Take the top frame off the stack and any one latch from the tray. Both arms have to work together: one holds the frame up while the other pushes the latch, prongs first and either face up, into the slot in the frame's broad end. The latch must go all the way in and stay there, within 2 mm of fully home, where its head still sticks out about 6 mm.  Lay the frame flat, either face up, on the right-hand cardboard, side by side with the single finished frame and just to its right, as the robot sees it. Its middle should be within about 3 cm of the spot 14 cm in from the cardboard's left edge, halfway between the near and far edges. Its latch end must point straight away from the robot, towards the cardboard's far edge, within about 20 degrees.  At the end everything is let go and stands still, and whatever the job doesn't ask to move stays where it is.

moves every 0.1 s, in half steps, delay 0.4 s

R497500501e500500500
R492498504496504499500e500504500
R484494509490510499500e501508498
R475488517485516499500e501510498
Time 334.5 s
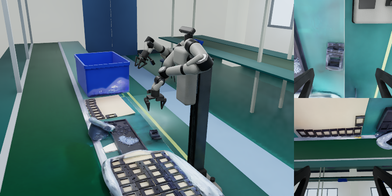C519 R483619769446582483529499404089e557612832 L516666664500600501595499532088e583578628

R464484524480522497500e501514496
R458484530474526495500e498518495
R451482536470528496500e498524493
R444484544467532497500e497526490
R441486547462534493500e495530490
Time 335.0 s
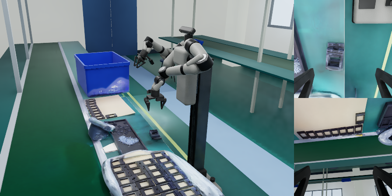C519 R480618771446582480522491403089e556614832 L516666664500600501595499532088e583578628

R439490549458536492500e491532489
R434496555455538491500e488534485
R432506555451538487500e483538481
R428518553450540485500e478540478
R427528546449538482500e473540474
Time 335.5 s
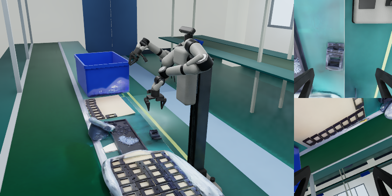C519 R467616781446579472495463407089e555619830 L516666664500600501595499532088e583578628

R426540538446536479500e468542470
R426554525447534477500e464542464
R427564504448530473500e459540458
R426574481447528469500e454536454
R426580457450524468500e449532451
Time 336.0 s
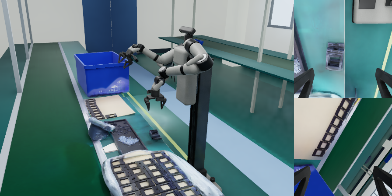C519 R449623793447573457458434438089e550629825 L516666664500600501595499532088e583578628

R429586429453518465500e445530445
R436588399456512461500e439524437
R446580369463508462500e438518434
R455572343469502462500e438510430
R469564322476496460500e435502426
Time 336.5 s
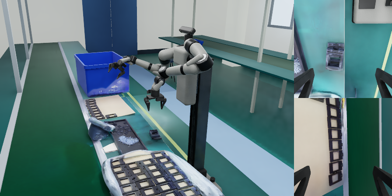C519 R431645789456565438427434483089e539637814 L516666664500600501595499532088e583578628

R485554306482492460500e434494422
R501540295490486463500e437486419
R520530291497482467500e440478418
R537520295505480472500e444472417
R552512307512480477500e450466419
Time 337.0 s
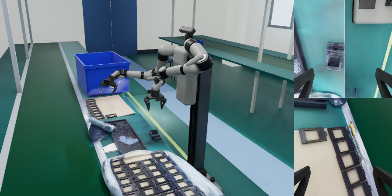C519 R422669752481560422406467498089e523640797 L516666664500600501595499532088e583578628

R564508323519478481500e454460418
R570506342524478487500e459454418
R573504364528478493500e466450420
R571504387532478499500e471448424
R563504410534480506500e478448429
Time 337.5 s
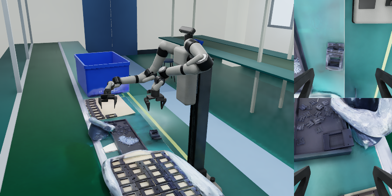C519 R434681701514565425402497480089e510634778 L516666664500600501595499532088e583578628

R555502428536482512500e483448433
R544500447535484516500e489450439
R532498462533486520500e494450443
R519496475532490524500e497454448
R510492482529492525500e501456454
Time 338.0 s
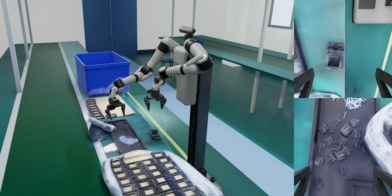C519 R454686673530583452408511461089e503623759 L516666664500600501595499532088e583578628

R500488487525492526500e502460456
R492484493523492525500e504464463
R489484496519494524500e505470468
R491484497516496520500e505474474
R491484497511498517500e505480479
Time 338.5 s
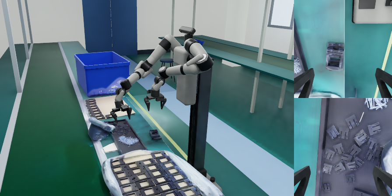C519 R462688668519597483412510454089e502612747 L516666664500600501595499532088e583578628

R491486497508498513500e503484484
R493490495505500510500e503490491
R496492494e502496494
R496494492
R498494495
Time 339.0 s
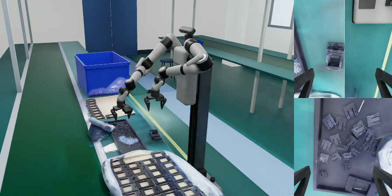C519 R461686669504600499413503452089e503606740 L516666664500600501595499532088e583578628

R499496496
R499496496
R497496497
R497498497
R499496496
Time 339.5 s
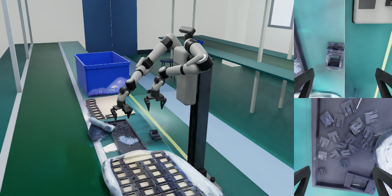C519 R460686669501600501412502452089e503605739 L516666664500600501595499532088e583578628

R501498496
hold
hold
R499504504500496500460 L500508489500502500479
R495506507498494499460 L499518478500504500479
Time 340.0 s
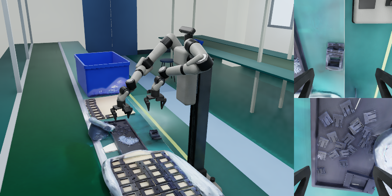C519 R460685668501600501412501452089e503605739 L516666664500600501595499532088e583578628

R490516516498490499460 L498540451498508499490
R484526526501488498471 L500558426498510499500
R484534533503488499487 L504568417496510499500e508502501
R488538530501490498500 L500568415496512501500e500508500
R488542528501492498500 L500572428498512499500
R489544526501494498500 L490572444499510502500
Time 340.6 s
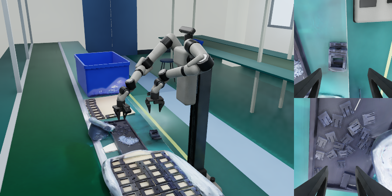C519 R459686668500600499415500447033e503605740 L515671659500600502596499527066e584579628

R494534517 L499562468
R499524508 L501544485500504500500
R501512504 L495518496
R505506498 L492504497
R506502496 L495500496
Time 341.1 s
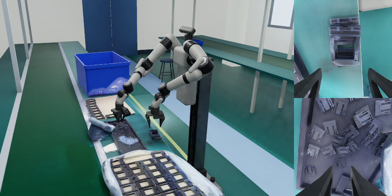C519 R456694673500600500420500440025e502608742 L515689640501600500598499519066e584583628

R506502496 L495500496
R505504498 L496500494
R504504499 L495500496
R504502499 L497502497
hold
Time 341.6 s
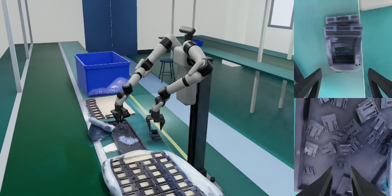C519 R455696675500600500419500441025e503608742 L515692640501600500599499517066e583585627

R499504504
R499502502
hold
hold
hold
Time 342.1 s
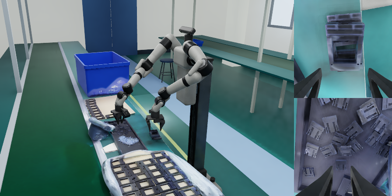C519 R455696675501600500420500440025e503609742 L515692639501600500599500517066e583586627

R499508502 L500508500
R499516502 L502518501
R502514501 L504516501
R503512499502500501500 L503514503
R501510496 L499512502
R504512495 L502514501
R503508497 L502508501
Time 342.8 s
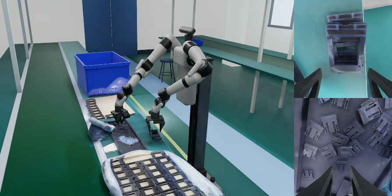C519 R455698675501600500420501441025e503609742 L515694639500600500599500517066e582587627

R501506498 L500508500
R501508498 L498508499
R501508498 L500510500
R501506496 L502508501
R501504496 L500506500
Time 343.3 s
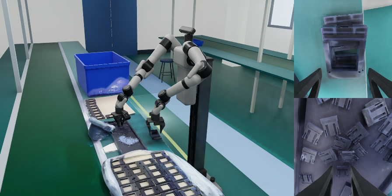C519 R456700675500600501419501441025e504610740 L515697639500600500599500517066e582589628

R501502496
R501502498 L500502500
R501502498
hold
R501500496500500500475 L500500500501500498460
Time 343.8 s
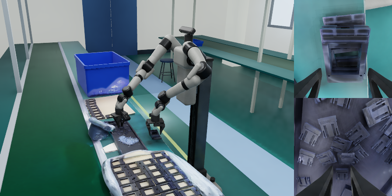C519 R456702675500600501419501441025e504611739 L515699639500600500599500517066e581590628

R501500498500500500475 L500500500500500500460
R503500499500500500484 L500500500500500500460
R503500499500500500484 L502500501501500498460
R499502502500500500484 L502500501501500498460
L501500503500500500460
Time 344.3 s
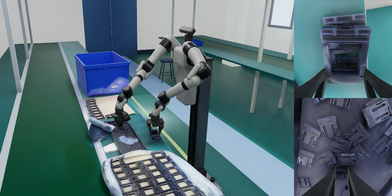C519 R455702675500600501419501441017e505611739 L515699639500600500599500517052e581590628

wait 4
R499496502 L500496500
R497492503 L500492500
R495476507 L501478498502498501490
R492464512498502499490 L501464503506500500490
R493428521486506491490 L490434511521498505490
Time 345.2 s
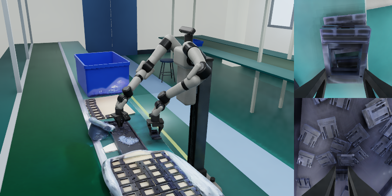C519 R456702675500600501419501441017e504610739 L515699639500600500599500517051e581590628

R498402531477506486490 L477412524535496510490
R504398550467510480490 L458424536545494516490
R516410557456512474490 L453452551554492517490
R521422560451514470490 L455476563559492514490
R528432559451512470490 L457484561559492512490
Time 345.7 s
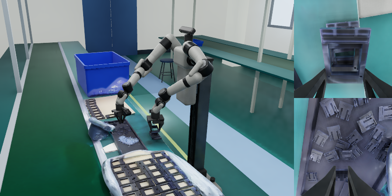C519 R458692673506599490420498440017e501609750 L514691642498599511598499517051e583586627

R535430552449510470490 L452482566561494515490
R537428547447510469490 L449476567561494515490
R535430546449510470490 L453480568561494515490
R539432545449510470490 L450480570561494515490
R539440535450510468490 L451478568561494515490
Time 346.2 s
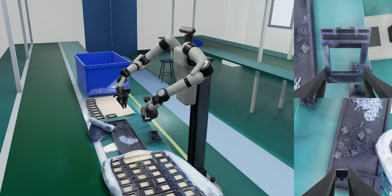C519 R465667682526581448414494449017e499609783 L500678656482581556597505524051e584588627

R536448523450508468490 L452476572561494515490
R532470499451508470490 L459478575559494514490
R529482476450508472490 L462478578559494514490
R523496472464506477490 L475486559543496511490
R514500473476504485490 L484490541528498505490
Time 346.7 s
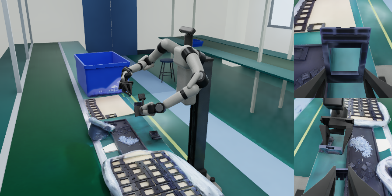C519 R475646690537537415409496458017e509616804 L487671672469538587595504532051e578606629

R501496485489502494490 L491494514514498503490
R498492493 L494496498
R496496499 L497496497
L497496497
L497496497
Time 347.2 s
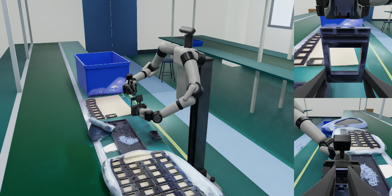C519 R481644686536502407407500464017e517628803 L481667687465501594594499535051e574623636

L499498497
hold
hold
hold
hold
hold
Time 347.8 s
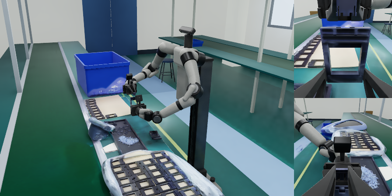C519 R481643685536500407407500464017e517629803 L480667687464500593593499536051e574623636

R499504504
R497508508
R499508508
R502510505
R503512503
R503510503
R506504502
R506500502
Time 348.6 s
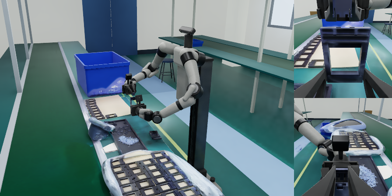C519 R480644686536501407407500464017e517629803 L480667687464500593593499536051e574623636

R506500502
R506502500
R506502500
R506502500
hold
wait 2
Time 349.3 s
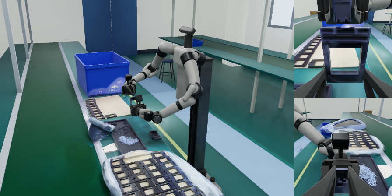C519 R479645686536500407407501464017e517629803 L480667687464500593593499536051e574623636

hold
R502502501
R502506501
R502506501
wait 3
R501502498
R501504498
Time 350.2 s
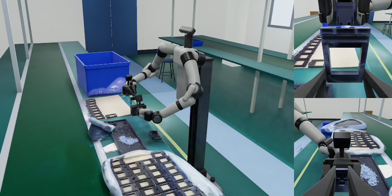C519 R480645686536500407407500464017e517629803 L480667687464500593593499536051e574623636

R501506498
R502508501
R502506501
R502504501
R502504501
R502504501
R502504501
R500504500
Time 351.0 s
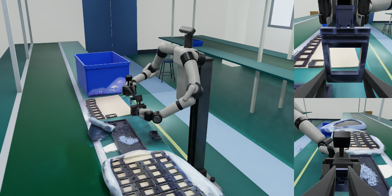C519 R480646686536500407407500464017e518630802 L480667687464500593593499536051e574623636

R500504500
hold
hold
hold
R504502501
R504502501
R504500499
R504500499
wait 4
R498504499
R498508499
R498508499
R498512499
R498512499
R499506497
R500506500
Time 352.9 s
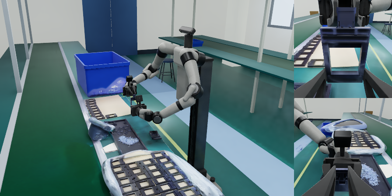C519 R481647686536500407407500464017e518630802 L480667687464500593593499536051e574623636

R499510502
R499512502
R501516503
R501518504
R501518504
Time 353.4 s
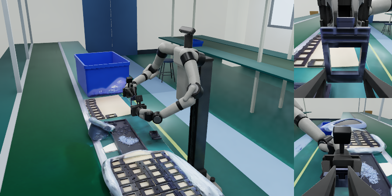C519 R481649686536500407407500464017e518631802 L480667687464500593593499536051e574623636

R501520504
R500524506
R502524507
R502526507 L498496499
R499530508 L498494499
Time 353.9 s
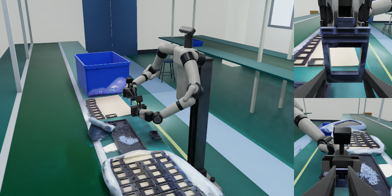C519 R481650686536498407407499464017e519632801 L480668687464500593593499536051e574623636

R501532509 L498494499
R499530508507500498490 L498494499
R499530508507500498490 L496494501
R499530508507500498490 L496494499
R499530508507500498490 L496494499
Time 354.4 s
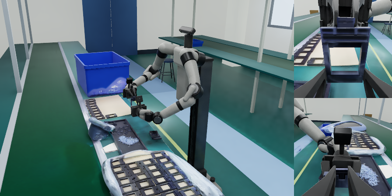C519 R481650686536497407407498464017e519633801 L481668687464500593593498536051e574624636

R499530508507500498490 L496494499
R499530508507500498490 L496494499
R499530508508500496490 L496494501
R499530508508500496490 L497494501
R499510502512500496514 L497496501
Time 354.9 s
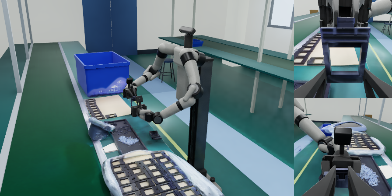C519 R481650686536497407407497464017e519633801 L481668687464500593593498536051e574623636

R498490495517500495510 L497496501
R499492497514500496508 L497496501
R504500499
R506488500 L508514503
R506470500 L508514503
R504476495502500501474 L508512503
R500482489499500502474 L506514502
R505488485497498501483 L507514498
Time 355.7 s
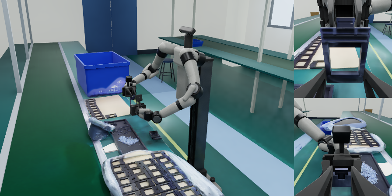C519 R480648686536502407407501464026e517630802 L479666686464499593593500536051e574623636

R508490484498498499483 L504510499
R509490480498498499483 L503508499
R508488482 L502504501
R509486486 L501504503
R506486487 L502504501
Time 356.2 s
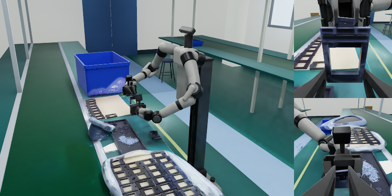C519 R480647686535504406406503465017e517628803 L479665686464499593593501536051e574623636

R506486489 L502504501
R506486489 L502504501
R506486489 L501504503
R506486489 L501504503
R505488491
R505488491
R505488491 L501502503
R505488491
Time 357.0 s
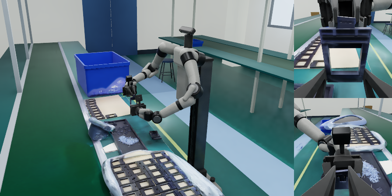C519 R480647685535504406406504465017e517629802 L479666686464499593593500536051e574623636

R504488495497498501514
R503488499497498501509 L503504503
R503482499497498501508 L501502503
R497478501 L502502501
R496476501
R494478500
R492488504
R490494503
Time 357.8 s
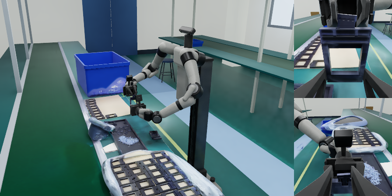C519 R482645684536503407407503464026e516629802 L479666686464499593593500536051e574623636

R490498503
R490498503
R489498502
R489498502
R492498504
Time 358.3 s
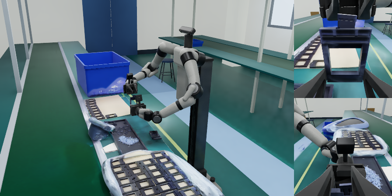C519 R482642683537503407407503463026e516628802 L479666686464499593593500536051e574623636

R495498502
R496500501
hold
hold
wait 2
R500502500500500500474
